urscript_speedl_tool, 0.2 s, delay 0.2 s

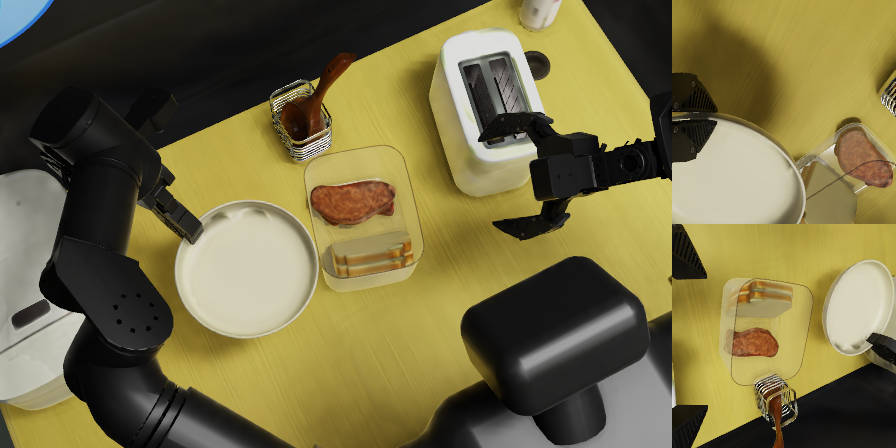R 200 1116 426, -62 77 14, -18 -31 93, 108. L -211 1206 384, 35 91 -23, 76 -42 -49, 7. Camera 1360, 0 95 31, 100 0 0

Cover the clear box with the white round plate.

speedl(in_tool([0.000, 0.000, 0.000, 0.00, 0.00, 0.00]), a=5) # right
rq_move(1) # right
speedl(in_tool([-0.004, 0.025, -0.051, -0.02, 0.16, -0.34]), a=5) # left
rq_move(255) # left
